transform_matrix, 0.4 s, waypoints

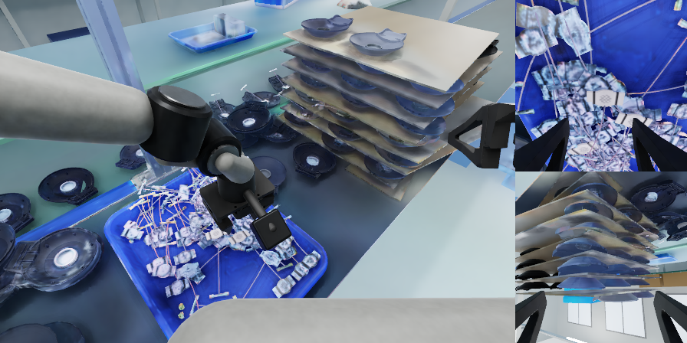R 324 -243 262, 77 4 -63, -3 100 4, 89. L 320 89 77, 0 0 -100, -55 83 0, 52. Base. Camera 64 60 466, 70 -1 -72, 0 -100 0
right matrix: -0.633 -0.028 0.774 0.324 0.009 0.999 0.044 -0.243 -0.774 0.035 -0.632 0.262; gripper: 0.089
left matrix: -0.833 -0.553 0.002 0.320 -0.553 0.833 -0.001 0.089 -0.002 -0.002 -1.000 0.077; gripper: 0.052
base: 0.000 0.000 0.000

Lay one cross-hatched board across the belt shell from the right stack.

left matrix: -0.834 -0.552 0.003 0.320 -0.552 0.834 -0.001 0.087 -0.002 -0.002 -1.000 0.073; gripper: 0.053
base: 0.000 0.000 -0.001
